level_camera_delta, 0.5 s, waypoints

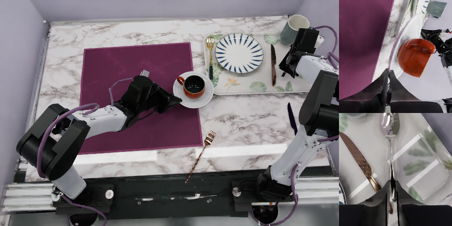R 474 794 503, 42 75 52, 80 -2 -61, 10. L 20 755 346, 67 52 53, 40 -85 33, 5. Camera 839, -1 93 36, 100 1 0

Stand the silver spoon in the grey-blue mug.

R501472504505499499490 L500500500500500500495
